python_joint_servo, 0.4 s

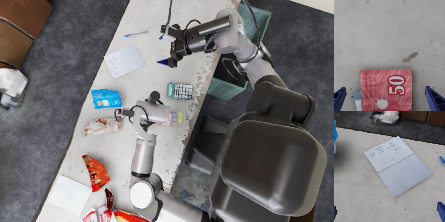R joints -17 -46 -28 -133 -61 90 -82, 436 -310 233, 78 24 -58, 29 -96 0, 103. L joints -88 21 -69 -78 65 89 -3, 417 -33 48, 26 7 -96, 26 -96 0, 85. Camera 285 -13 921, 4 -10 -99, -93 -37 0
right.servo_j([-0.305, -0.810, -0.491, -2.316, -1.061, 1.575, -1.433])
right.gripper.move(0.103)
left.servo_j([-1.532, 0.359, -1.206, -1.359, 1.139, 1.557, -0.046])
left.gripper.move(0.085)

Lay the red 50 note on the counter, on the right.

left.servo_j([-1.532, 0.362, -1.251, -1.357, 1.158, 1.511, -0.051])
left.gripper.move(0.084)
